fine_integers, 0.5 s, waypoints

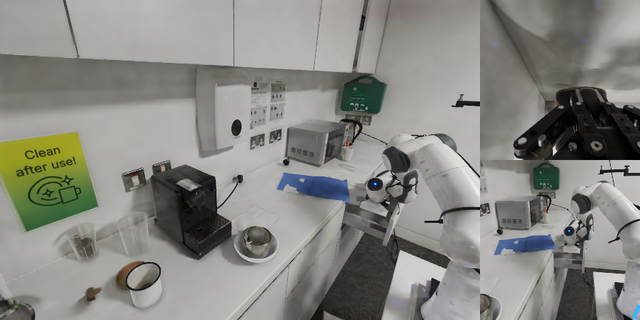R 328 -658 -134, -2 -74 -67, 100 -1 -2, 18. Camera 187 778 602, 63 -69 -36, -74 -68 0
32810,-65821,-13376,17417,17305,-7870,1782

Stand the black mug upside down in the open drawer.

33609,-66842,-16340,17147,17479,-7621,0
